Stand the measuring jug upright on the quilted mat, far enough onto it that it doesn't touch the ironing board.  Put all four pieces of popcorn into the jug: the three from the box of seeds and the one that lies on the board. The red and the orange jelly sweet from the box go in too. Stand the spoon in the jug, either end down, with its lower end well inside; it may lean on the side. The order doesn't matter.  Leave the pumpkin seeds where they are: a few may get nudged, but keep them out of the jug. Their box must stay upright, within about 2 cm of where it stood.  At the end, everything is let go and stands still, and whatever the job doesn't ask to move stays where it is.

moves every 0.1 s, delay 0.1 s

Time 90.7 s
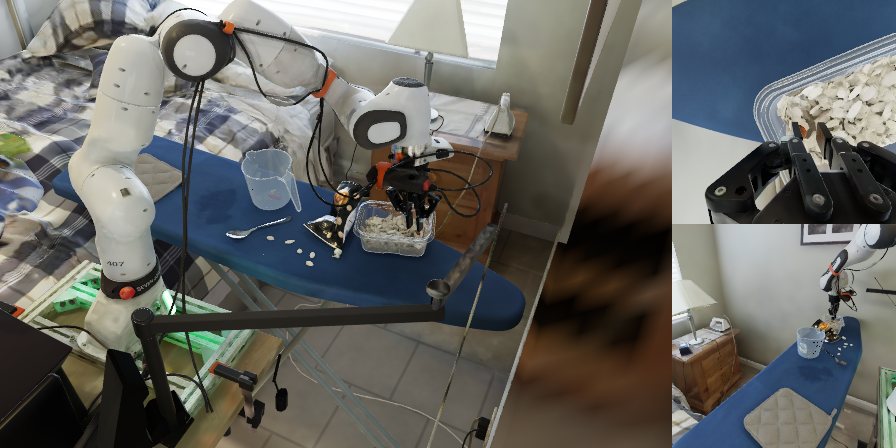C537 R547719527511599490418514555022e435602513

R506511500501500497500
R505511500501500497500
R505512500501500497500
R505509500501499497500
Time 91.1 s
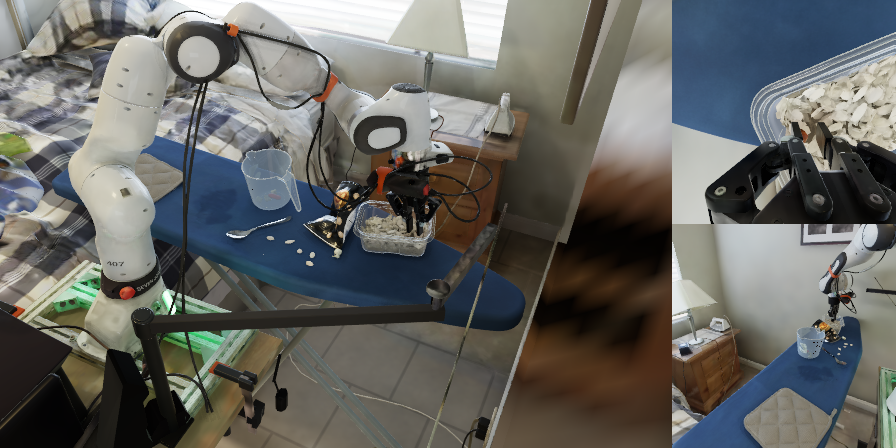C537 R548722527511599490418515555022e436604514

R504506500501499497500
R504503500501499497500
R504502500502500497500
R503502500
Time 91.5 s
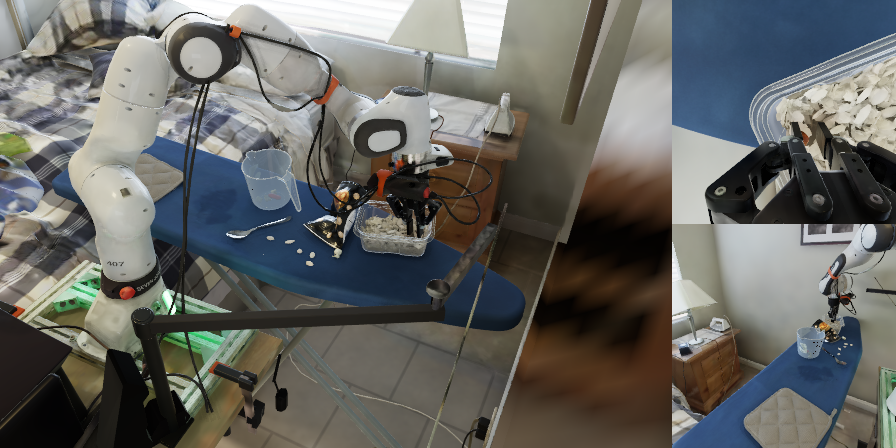C537 R548724527511599490418515555022e437604515

R503502500
R501502499
R500502499
hold
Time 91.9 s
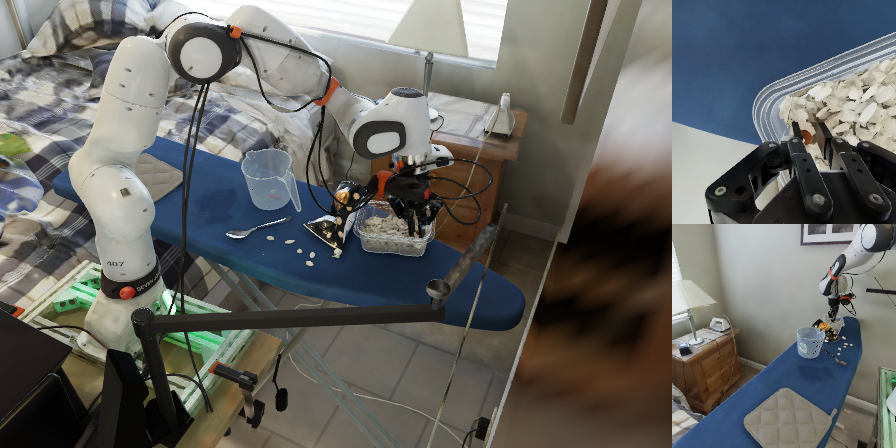C537 R549724527513599491418516555022e437604515

hold
R498499502
R498499501
R498498501
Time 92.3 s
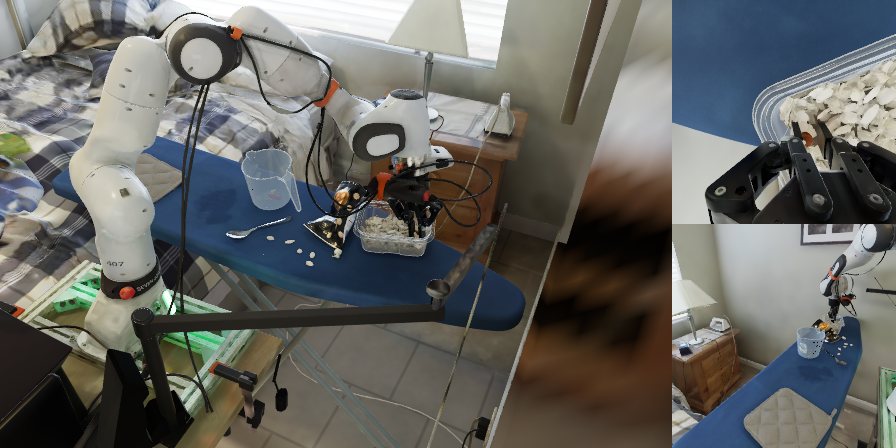C537 R549725527513599491418516555022e437604514

R499498500
R499498500
R499498500
R499498500500500501478
R499498500500500501478
R498499500500500501481
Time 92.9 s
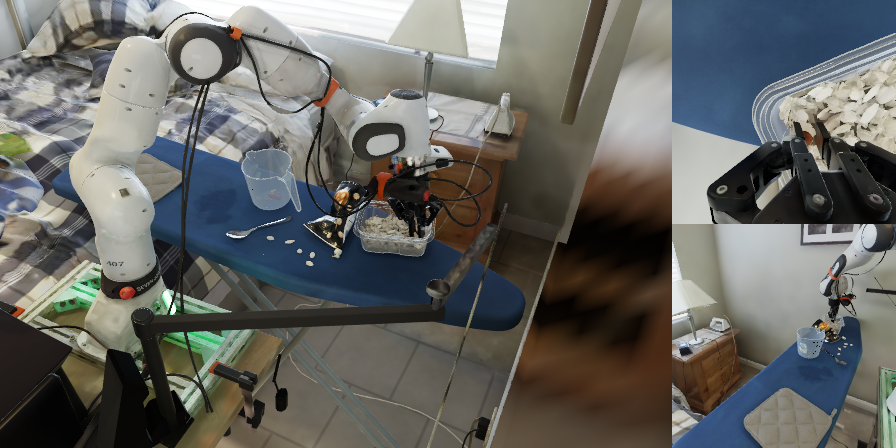C537 R549724527514599491418516555017e437604514

R498500500500500501486
R498500500499500501486
R498500500499500501486
hold
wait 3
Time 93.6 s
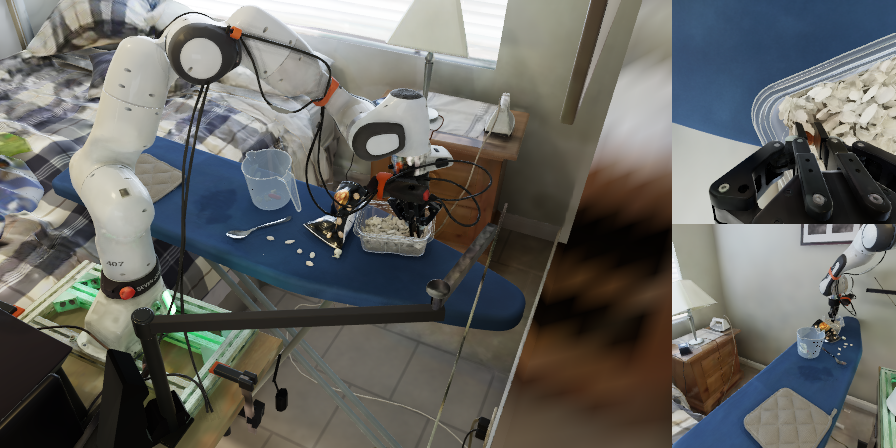C537 R549724527513599491418516555015e437604514

R499493500
R499487500
R499477500
R500469499
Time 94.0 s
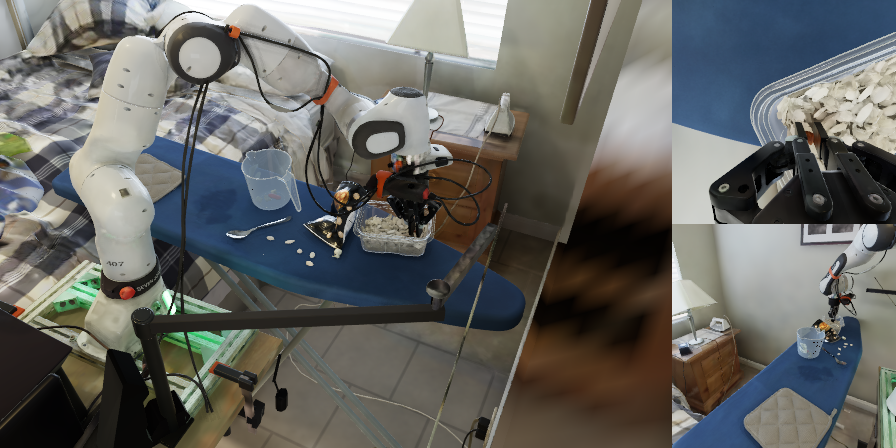C537 R548723527512599492418515555015e436603514

R500469498
R501471497
R501482496
R502491496
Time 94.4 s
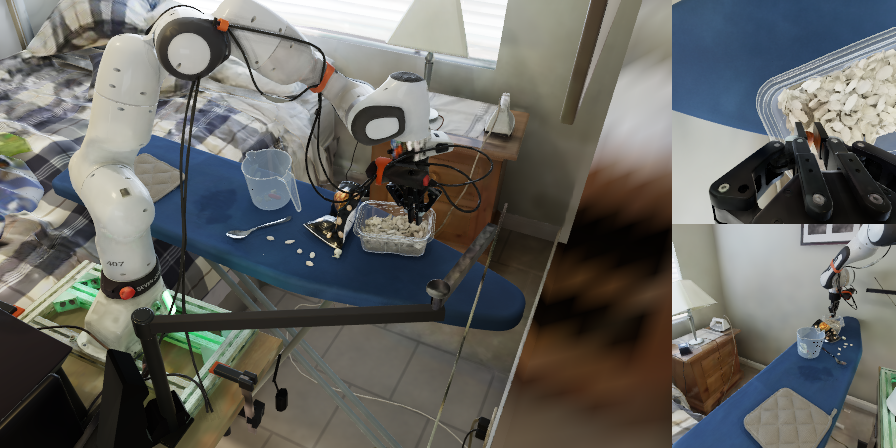C537 R547714528512599493418514555015e433600512

R503498496
R503501496
R504501496
R503501497
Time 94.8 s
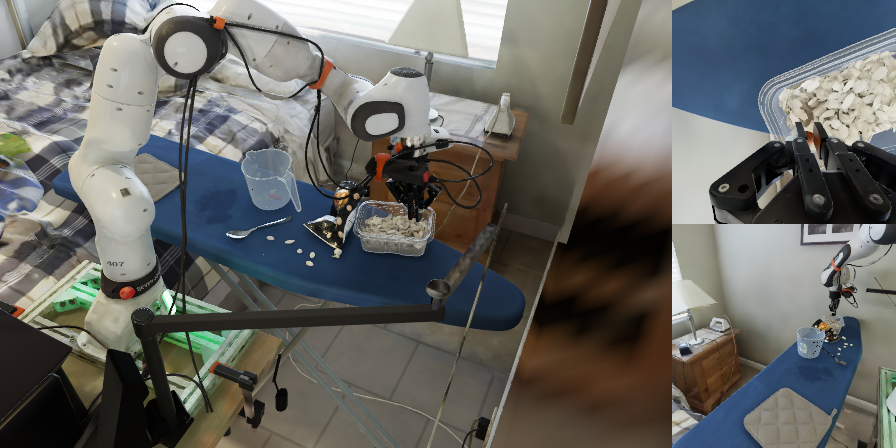C537 R547713528512599492418514555015e432600511

R503502498
R503502499
R503502500
R503502500
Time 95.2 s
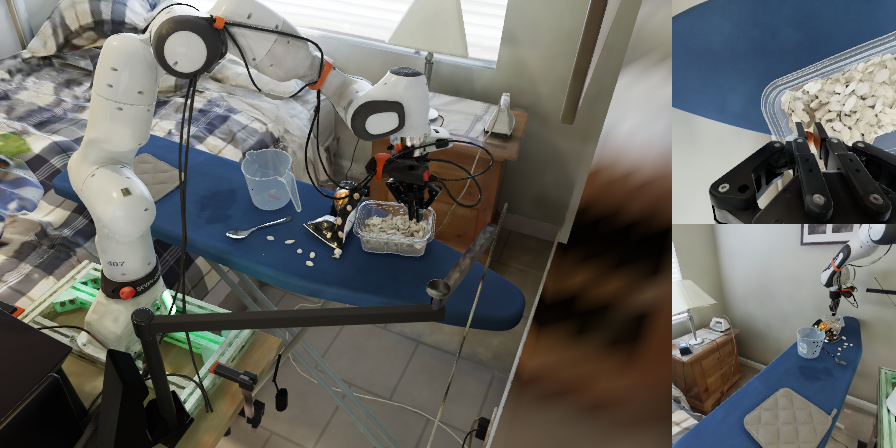C537 R547713527513599491418516555015e432600512

R503501501
R503500501
R502499501
hold
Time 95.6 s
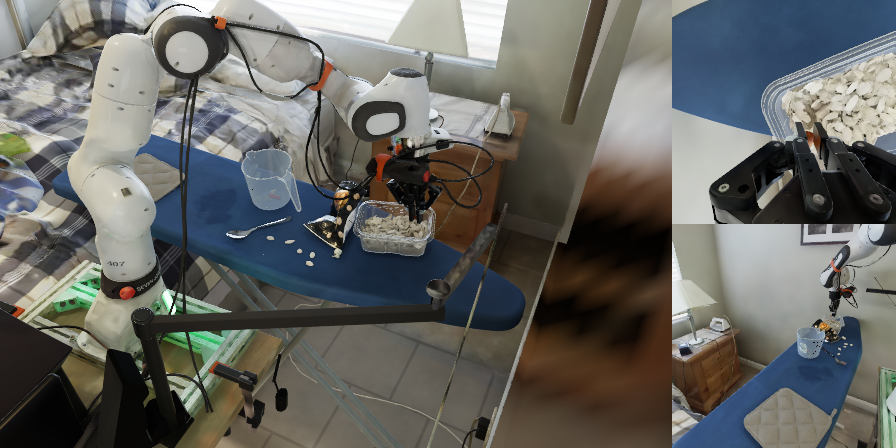C537 R548713527513599490418516555015e433600512

hold
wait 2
R499485500
R498471501
R478458511501496501490
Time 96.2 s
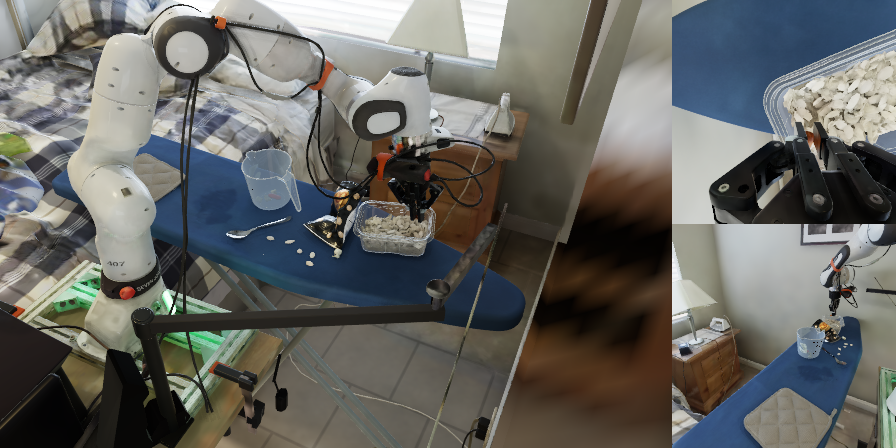C537 R549712527513599490418516555015e432600512

R456450522502493503490
R431458533503490504490
R413471540504488505490
R402484542504486506490
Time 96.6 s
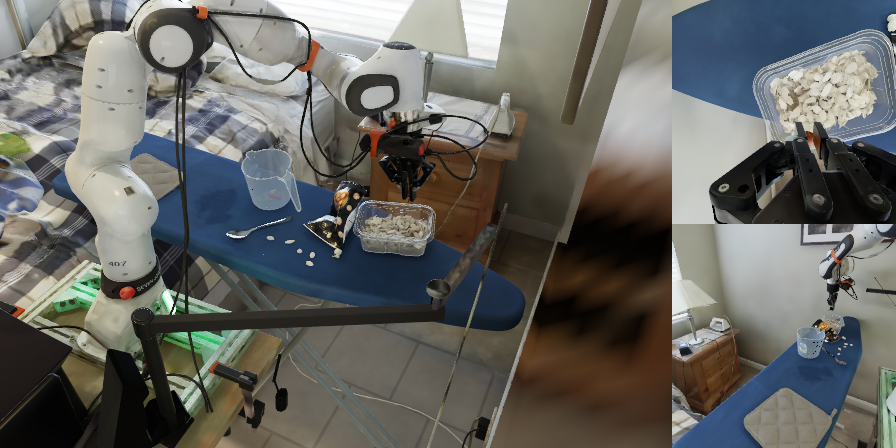C537 R541700534512599491414515550015e425595509

R398491542504485506490
R398493540504485506490
R399492539504485506490
R400491538504485505490
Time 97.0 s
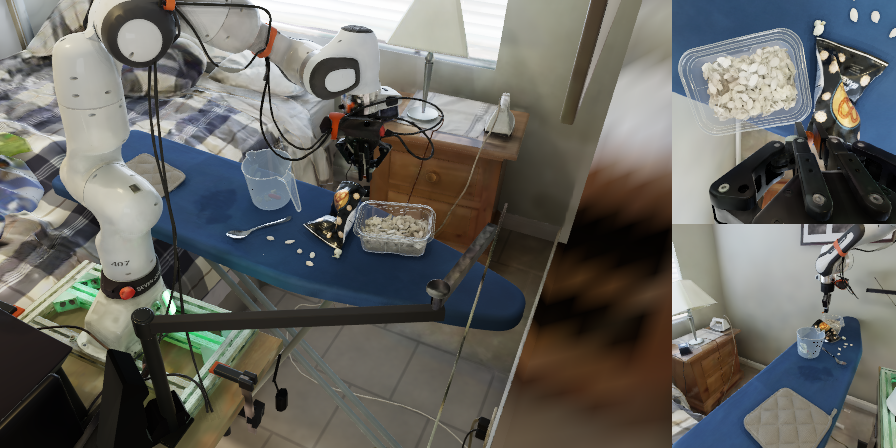C537 R515697549507600494407508537015e411589502

R401491538504485505490
R402491537504486504490
R404492536504488504490
R405496536503492503490
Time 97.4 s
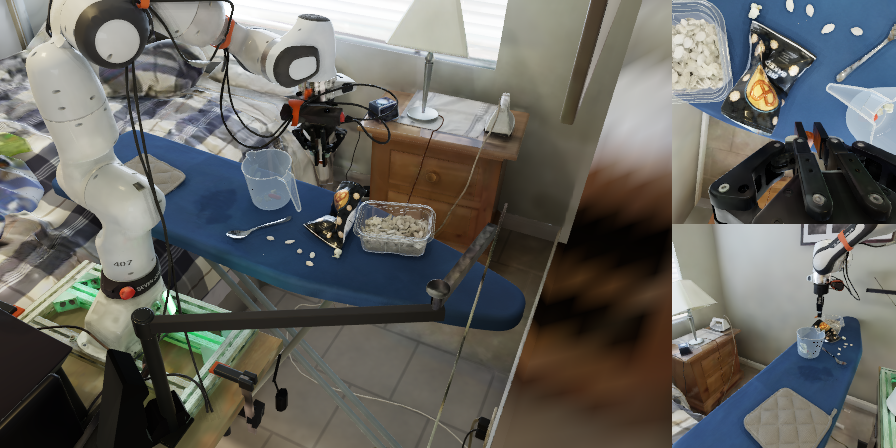C537 R489695563502600497403503523015e401586494

R406499536503496502490
R420517530502498502490
R435534522
R460551511503500501490
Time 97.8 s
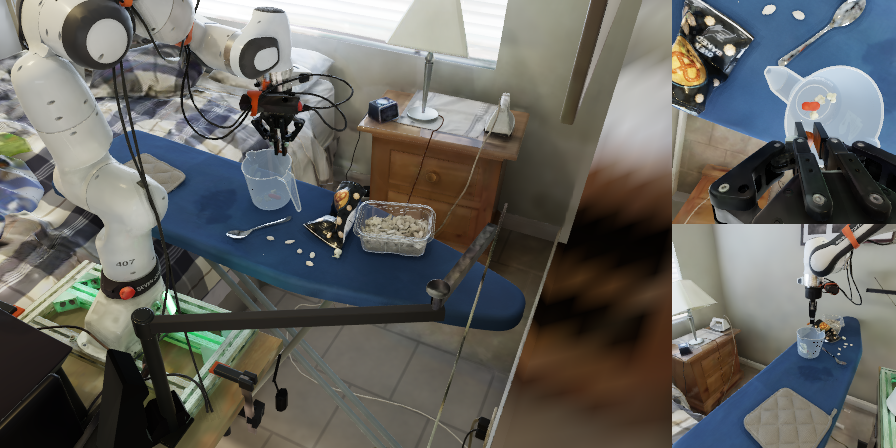C537 R466696574501600497402502518015e394585490

R479561504503501501490
R490557501503501501490
R495549501503501501490
R497538502503501501490
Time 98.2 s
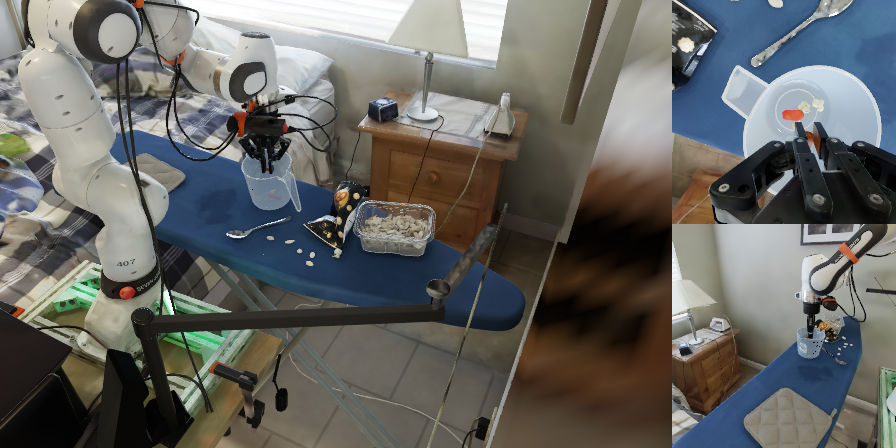C537 R457712576501600497401501517015e396585494

R498530502503501501490
R498519502503501501490
R498511501503501500490
R498506501503501500490
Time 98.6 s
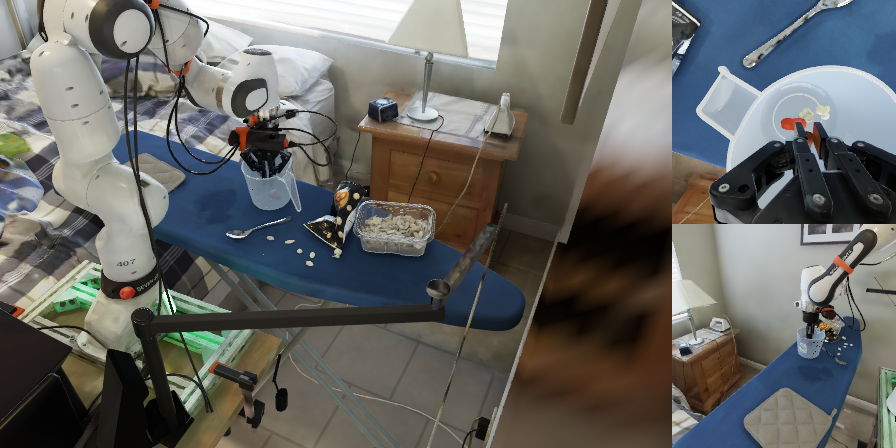C537 R457720576500600497402501517015e399586500

R498503501503501500490
R498502500503501500490
R498502500503501500490
R498502500
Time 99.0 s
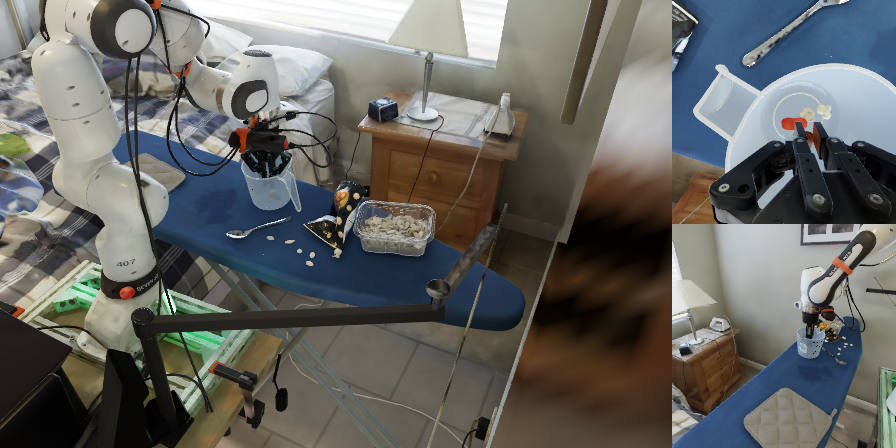C537 R457721577501600498402501518014e400586501

R498501499
R498500500
R498498500
R498498500
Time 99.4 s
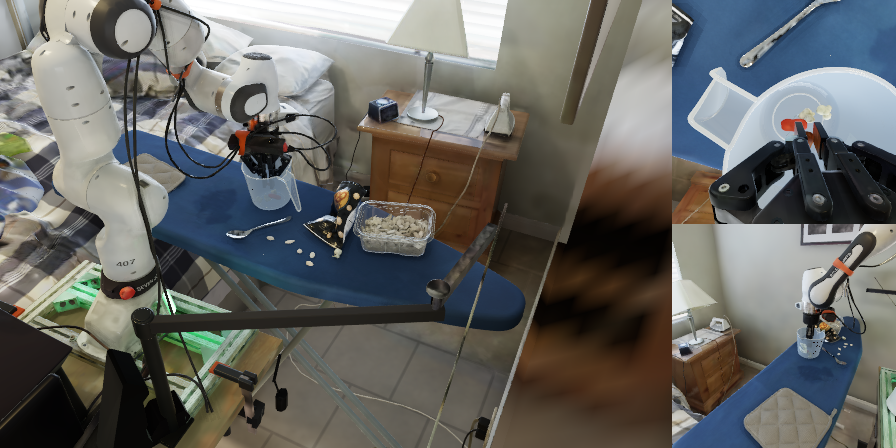C537 R456722576500600499402501520015e400586500

R499498500
R500498499
R500498499
hold
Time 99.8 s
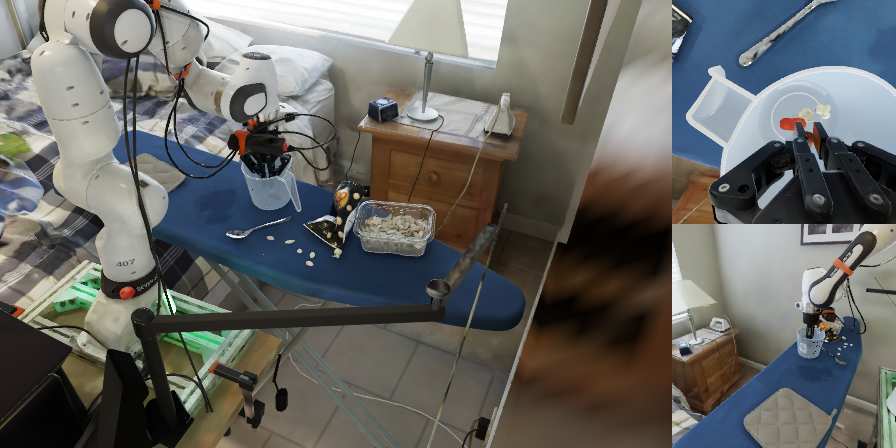C537 R456722577500600500402500519015e400586500

hold
hold
hold
hold
R500500500500500500516
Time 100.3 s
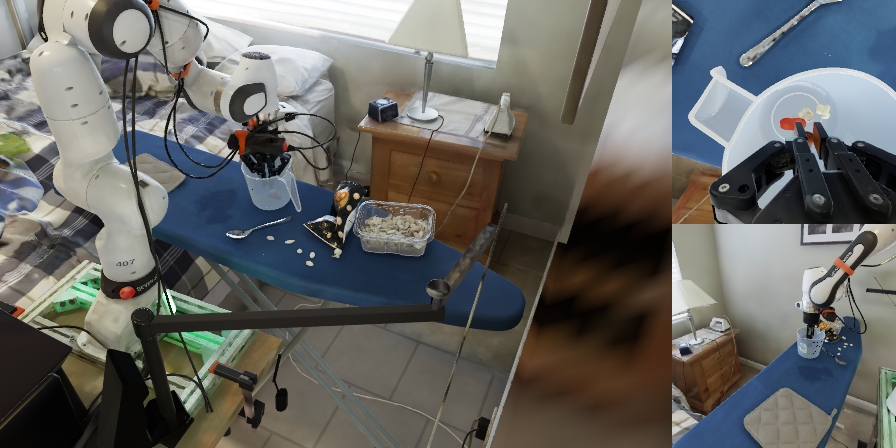C537 R456721576501600500402501518014e399586500

R500500500500500500516
R500500500500500500516
R500500500500500500507
hold
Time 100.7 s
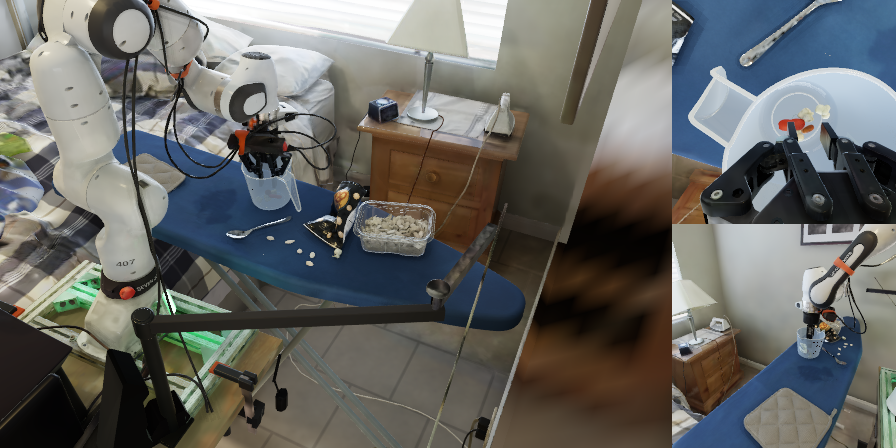C537 R456721576501600500402501518030e399586500

hold
hold
hold
hold
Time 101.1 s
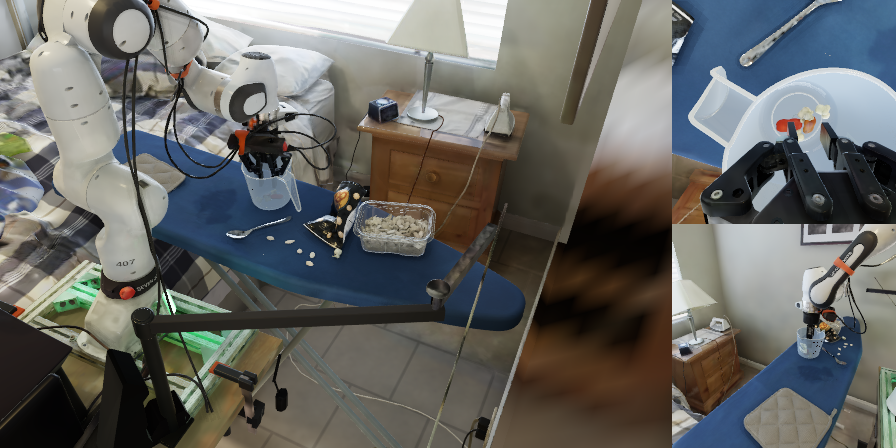C537 R456721576501600500402501518030e399586499

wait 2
R500487500
R500474500
R499449499
R499428499
R509423486
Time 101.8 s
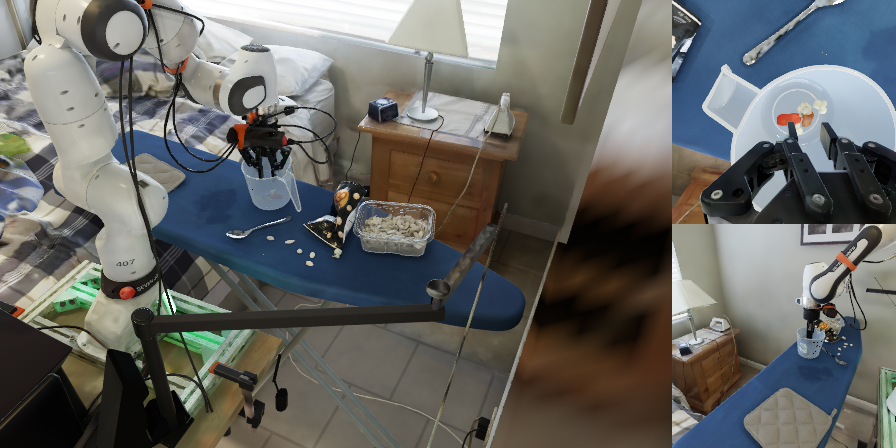C537 R456714577501600501402500519030e397586495

R519426473
R534453452
R547478438
R554502429497502500500
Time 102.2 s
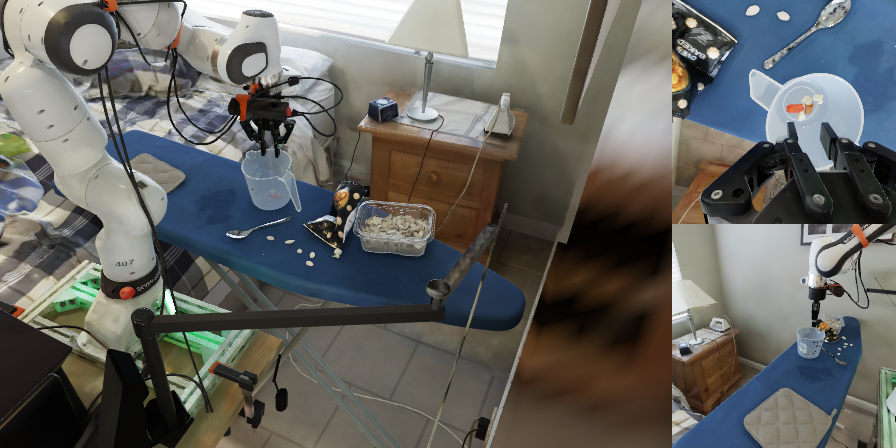C537 R462695570501600503402500519030e389585483

R555516427497504500500
R553526429497511500500
R554531433498516499500
R555537436499520498500
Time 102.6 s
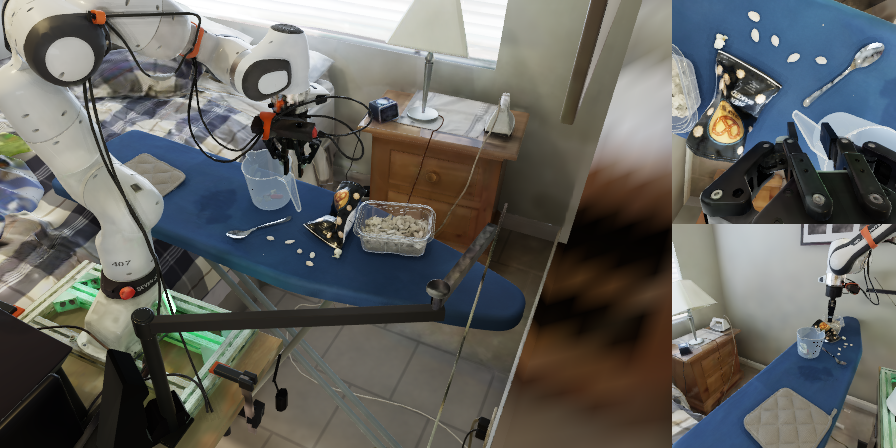C537 R477697548499600503403499526030e389586480

R556541438499521498500
R553544442498521498500
R550546446498520499500
R540549461498515499500
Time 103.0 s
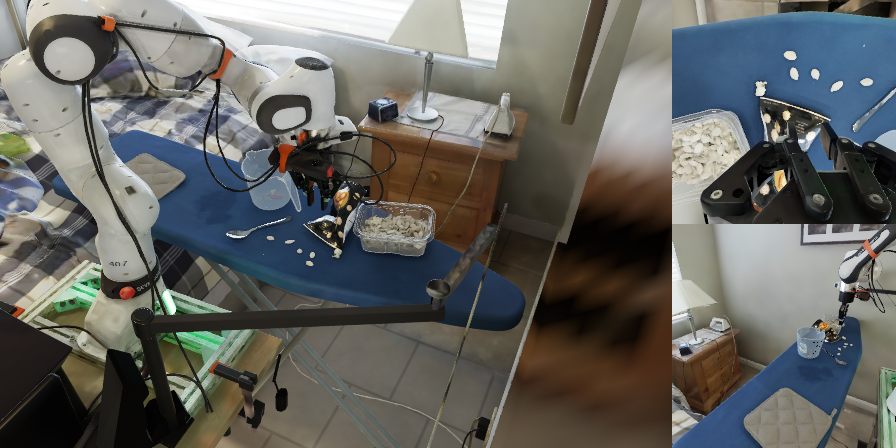C537 R492707529501600505412499547030e395586484

R531551473498510500500
R522545486498505500500
R516539494498502500500
R513526497
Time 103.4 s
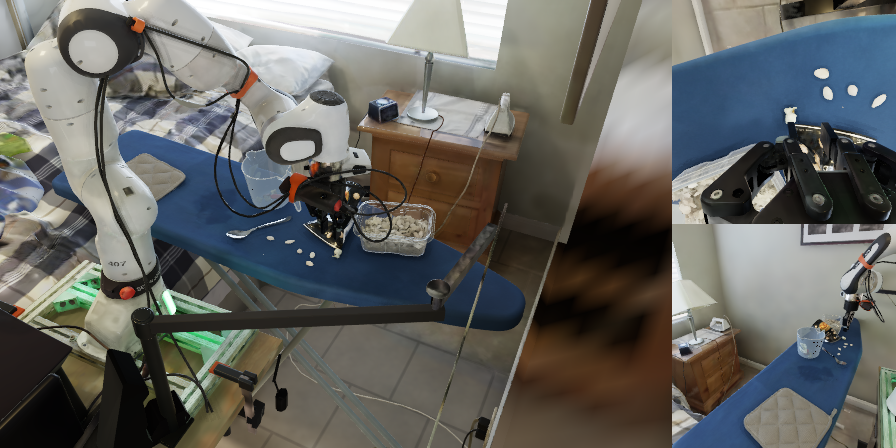C537 R498720521502600505417499556030e404586490

R511515498
R511507499
R510503500
R510502500
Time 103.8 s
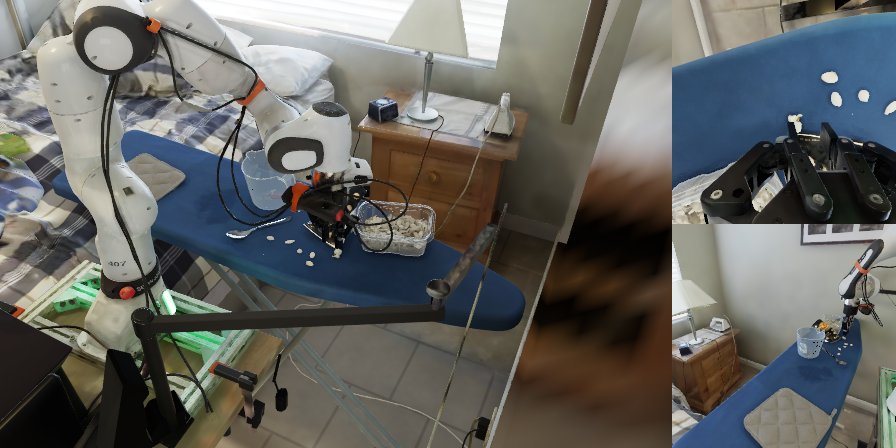C537 R499725520501600504417499556030e408587493

R508503500
R506504500
R503503500
R501502500
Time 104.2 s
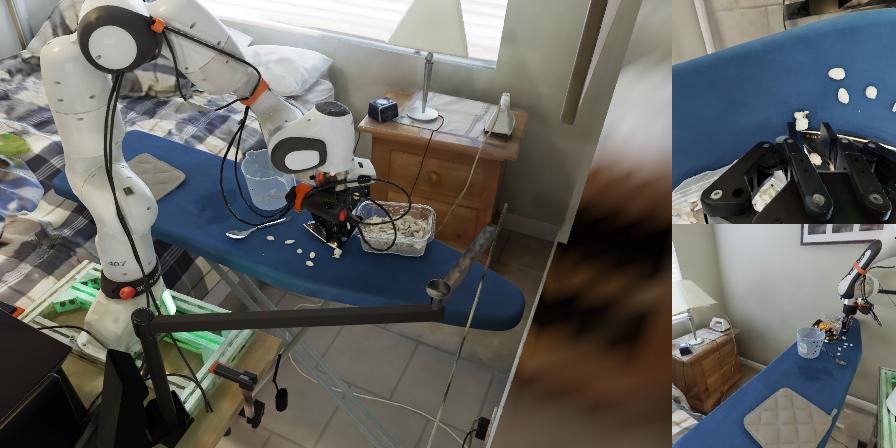C537 R501725520502600503417500556030e410588494

hold
hold
hold
hold
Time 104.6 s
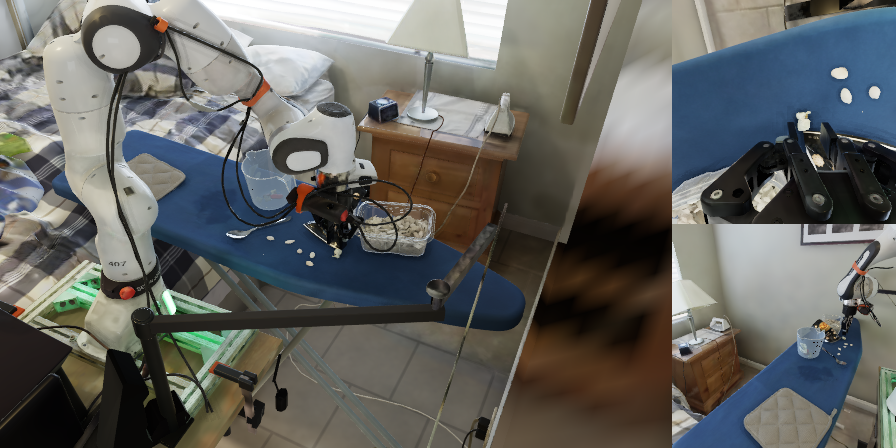C537 R501726520502600503417500556030e411588495

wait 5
R499507500
R498516500
R498521499
R498524498
R499523498
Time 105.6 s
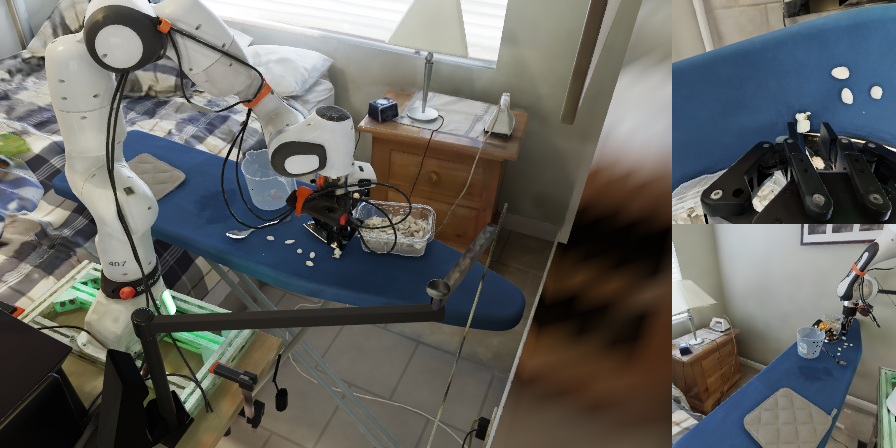C537 R501728521502600504417500556030e412588496

R500521498
R500516499
R500511499
R499508500
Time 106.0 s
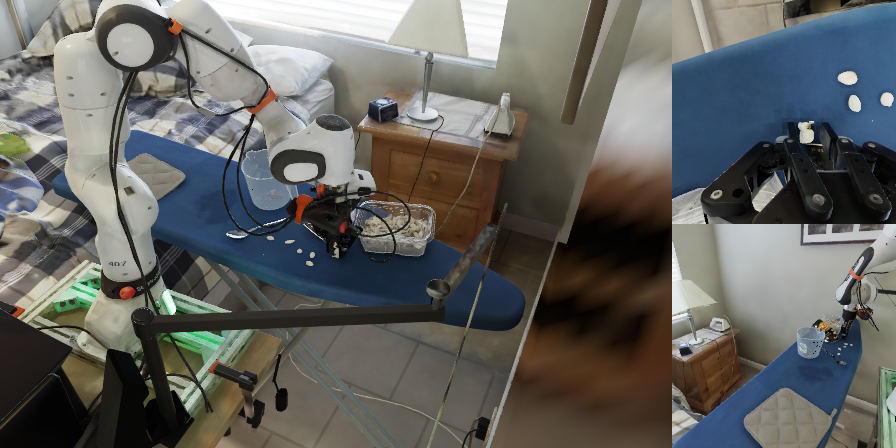C537 R501732520502600504417500556030e415589499

R500505501
R500505501
R499504501
R499504501499499500470
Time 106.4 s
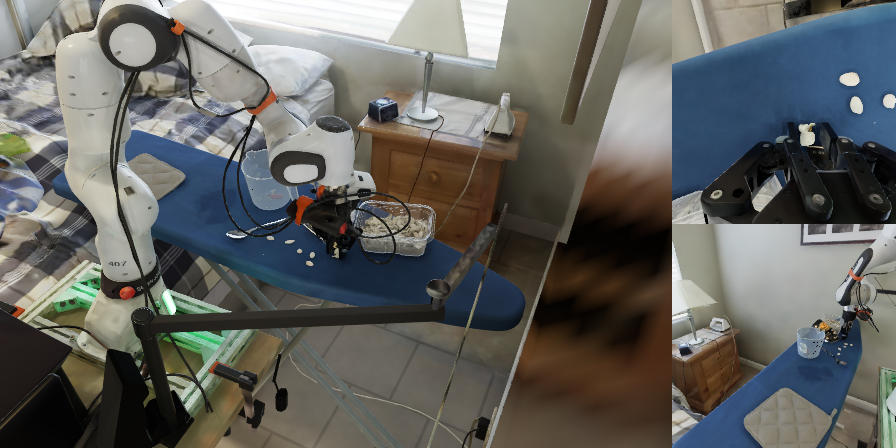C537 R501733520502600503417500556030e415590500

R500502500499500500470
R500501500499500500473
R500500499500500500483
R500500499500500500483
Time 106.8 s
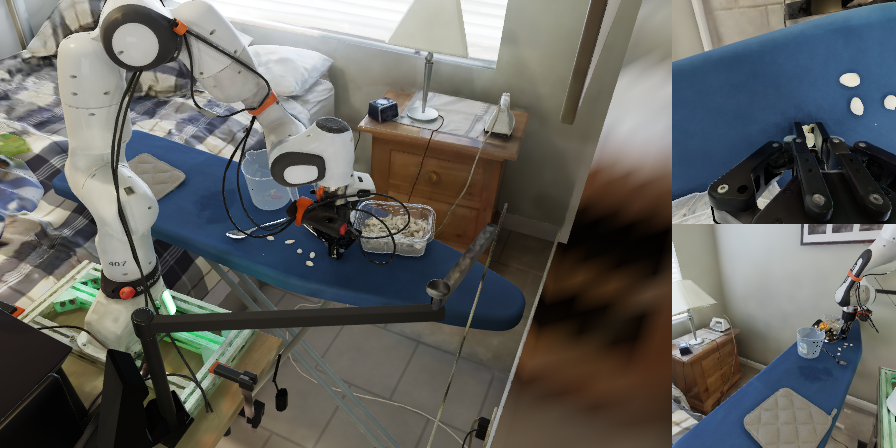C537 R501734520502600503417500556017e415590500

R500500499500500500483
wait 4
R500489499
R500478499
R500454500
R497432500
R482422515500495501490
R468420529500490501490
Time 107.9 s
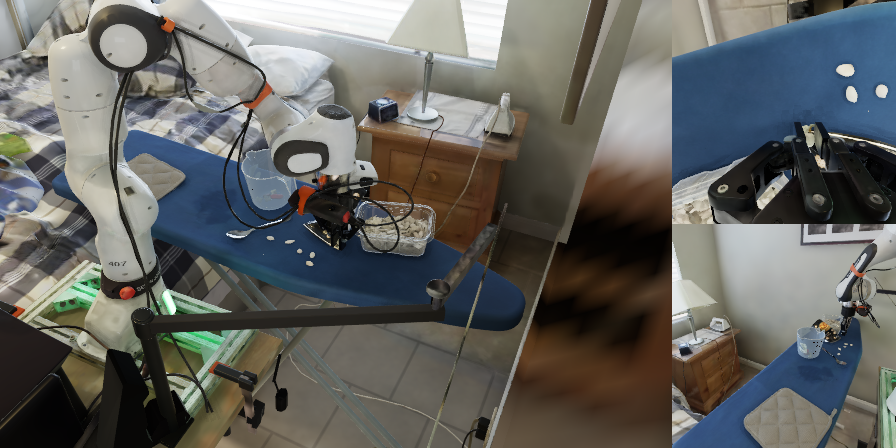C537 R502728521503600502416501555017e412588497

R451432546499483502490
R440445558498479502490
R435456563497477502490
R434463562497476502490
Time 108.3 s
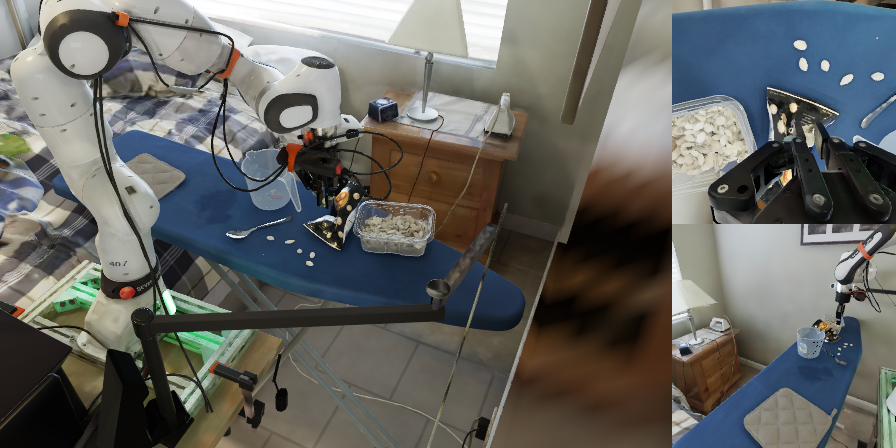C537 R492705537502600503407501538017e397586486

R435469560497479501490
R436472559497481501490
R437481560497488501490
R437488562498495502490
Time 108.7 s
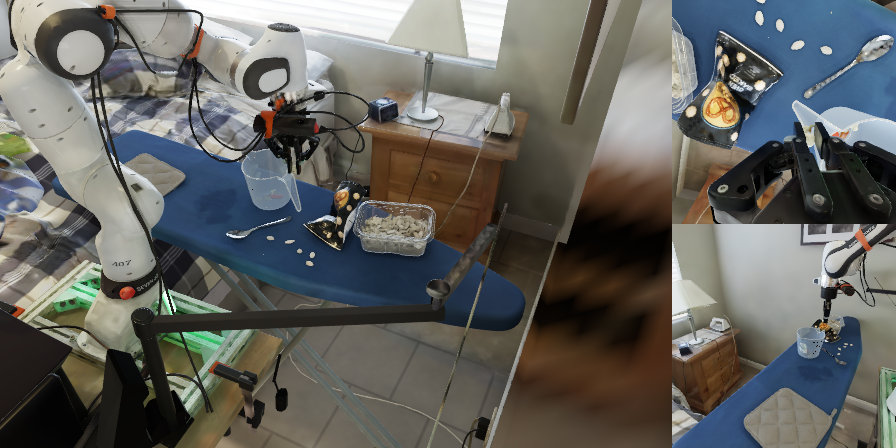C537 R473697559502600502401502515017e390585484

R448510551498499502490
R459529540498501503490
R478548522498502503490
R491561511499503502490
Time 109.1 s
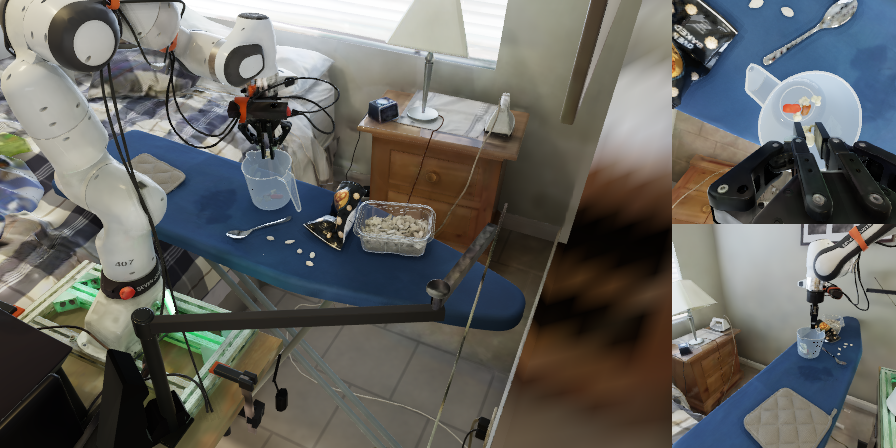C537 R457700575502600501401502510017e390585487

R498557503499503502490
R499547501
R500534501
R500525501
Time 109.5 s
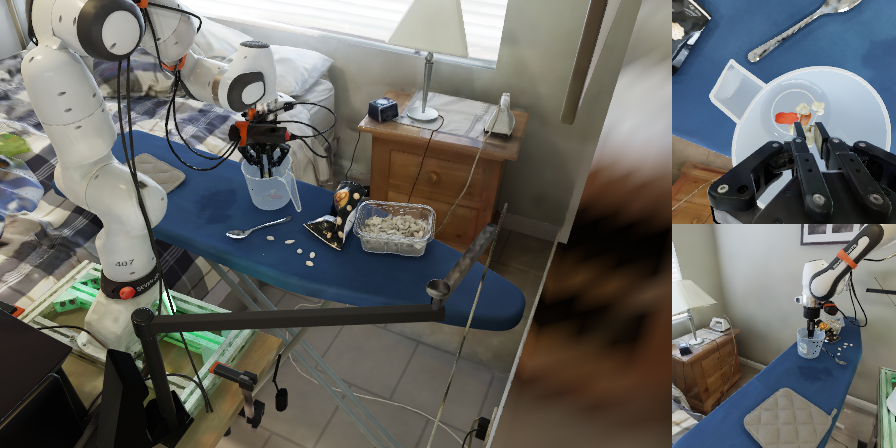C537 R456716576500600499401501510017e397586497

R500515500
R500507499
R500502499
hold
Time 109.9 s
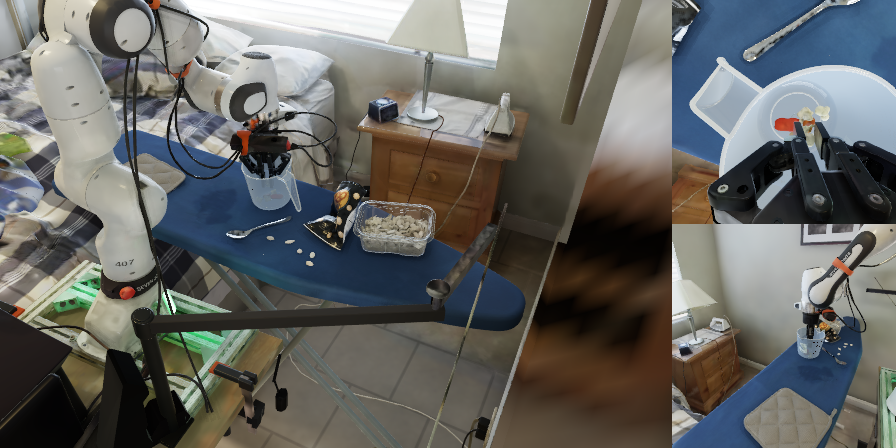C537 R456722577500600499401500510017e399586501

R500498499
R500498498
R500498498
R499498499
R498498499
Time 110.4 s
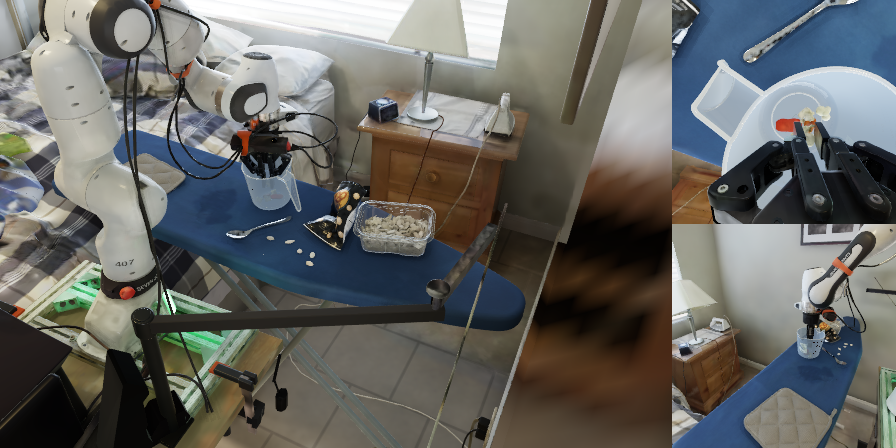C537 R456722576500600499401500512017e400586501

R498498500
R498498500
R498499500
R498499500
R498499499
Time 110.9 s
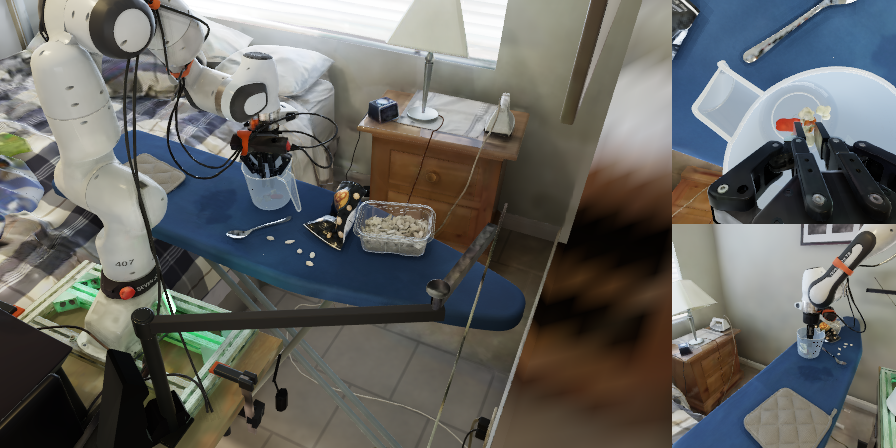C537 R456722577500600500401500513017e399586500

hold
hold
hold
hold
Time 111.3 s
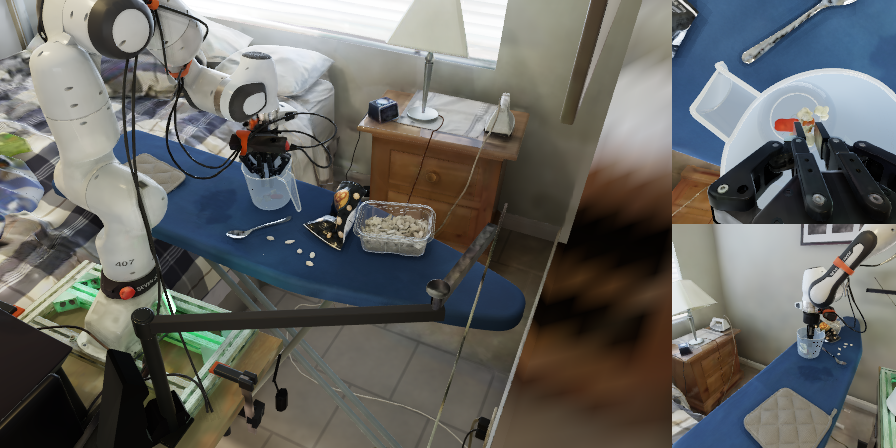C537 R456721576500600500401500513017e399586500

hold
hold
R500501500500500500514
R500501500500500500512
R500500500500500500512
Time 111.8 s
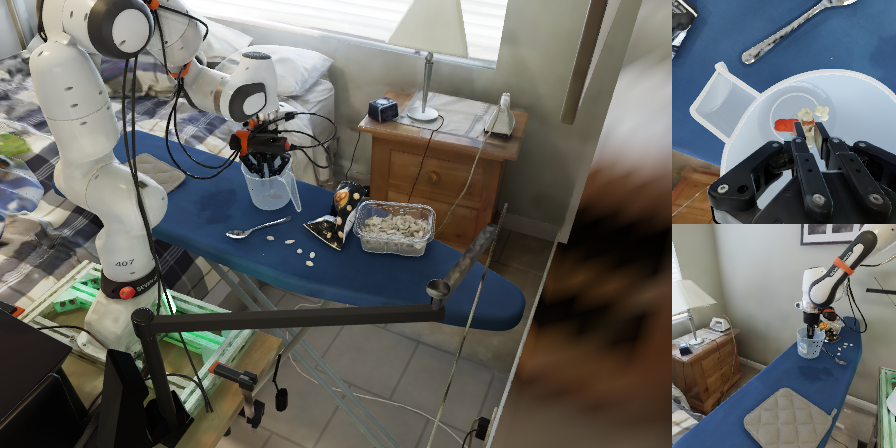C537 R456721576500600500401500513017e399586500

hold
hold
hold
hold
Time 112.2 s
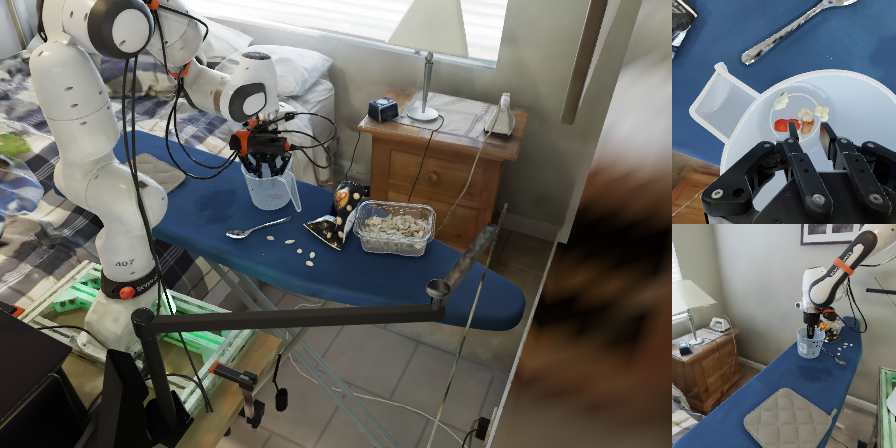C537 R456721576500600500401500513029e399586500

hold
hold
hold
hold
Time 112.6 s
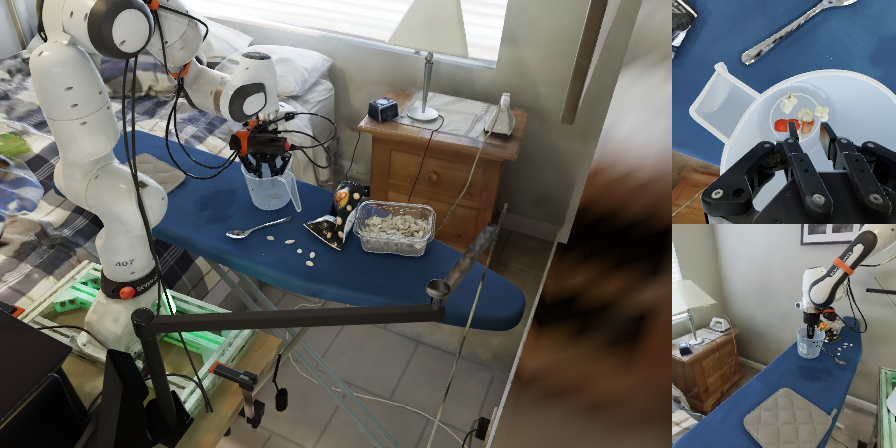C537 R456721576500600500401500513029e399586500

R500489501
R500478501
R500456500
R499438499
R488437498499497497500
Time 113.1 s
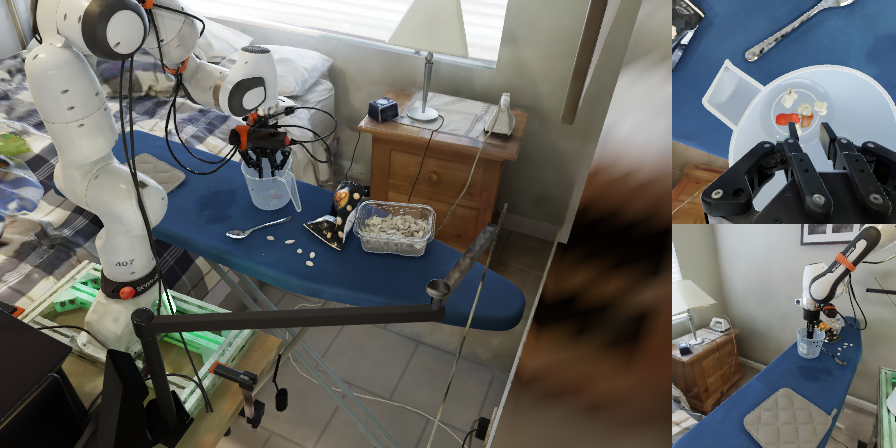C537 R456716577500600501401500513029e396586496

R477443497499494493500
R464466495498492489500
R458486492496490486500
R463500490496491487500
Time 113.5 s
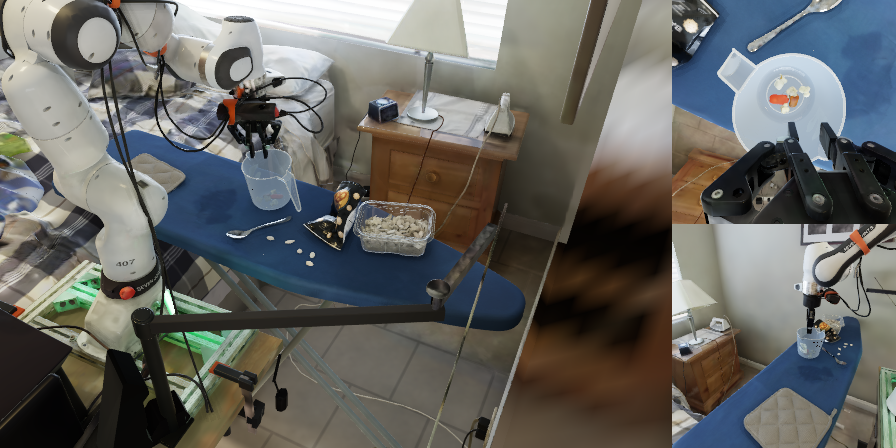C537 R450700579506600502400506507029e388585485

R471505490496493488500
R487503492498496491500
R497502495499498494500
R504500497500499496500
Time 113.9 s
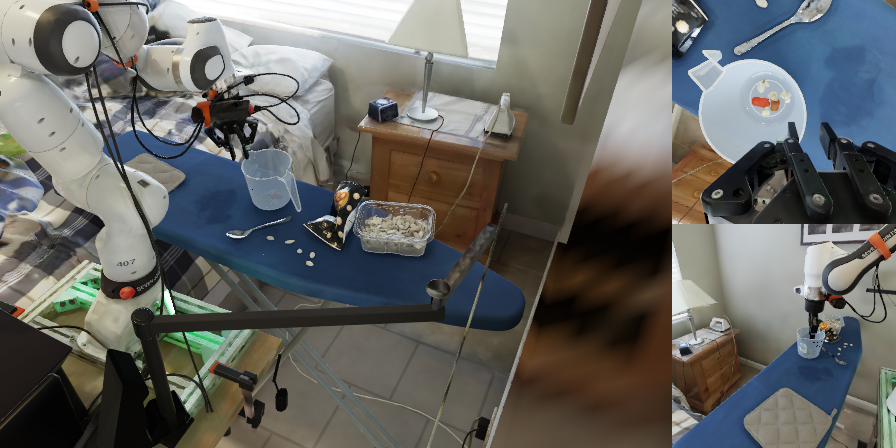C537 R440701577514599500401514501029e382586479

R506500498500499497500
R506500499499499497500
R506500498499499497500
R505500499
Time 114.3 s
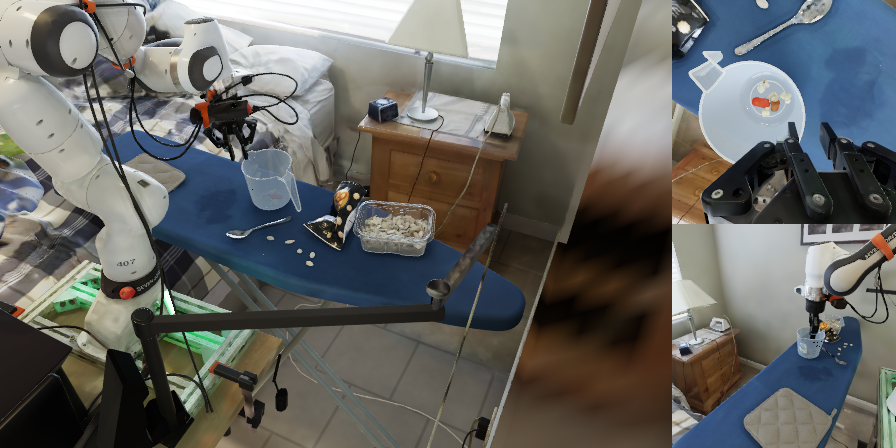C537 R440701576516599500401516500029e382587478

R504501499
R503501499
hold
hold
